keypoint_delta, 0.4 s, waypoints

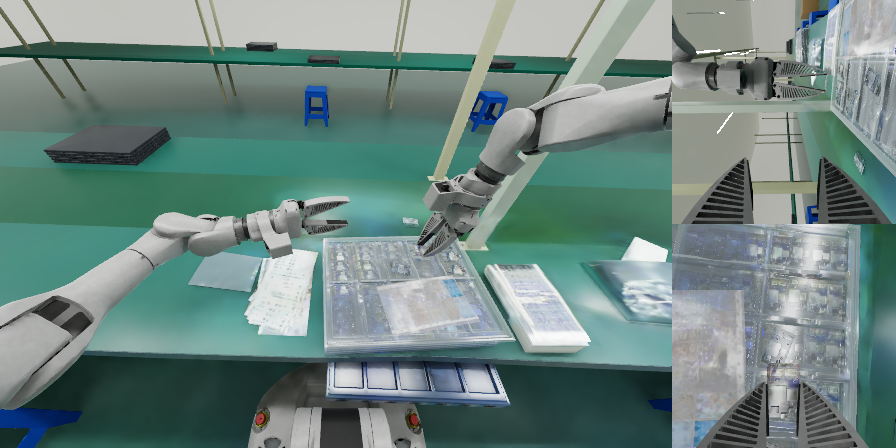R 258 490 417, -24 97 2, -14 -5 99, 31. L 27 407 463, 96 0 27, 0 100 0, 71. Base. Camera 650, 1 70 72, 100 -2 0

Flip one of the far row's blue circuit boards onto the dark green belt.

R492488511388446523404442513 L500501500500504501500495501 B499500500
